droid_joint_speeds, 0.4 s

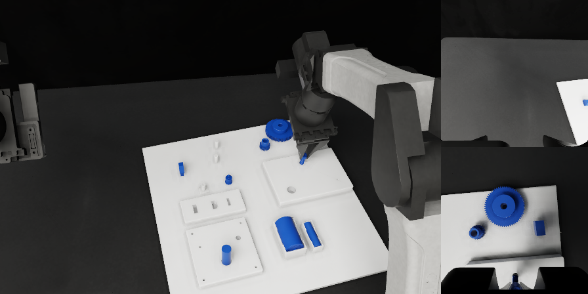R joints 3 117 92 -46 0 0, 425 -229 52, 33 2 -94, 5 -100 -1, 9. L joints 1 73 72 -40 1 -1, 342 251 218, 74 -1 -67, 1 -100 2, 74. Camera -126 4 706, 67 -8 -74, -13 -99 0

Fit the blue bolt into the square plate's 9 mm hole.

[0.00, 0.00, 0.00, 0.00, 0.01, 0.00, 1.00, 0.00, 0.00, 0.00, 0.00, 0.00, 0.00, 0.00]
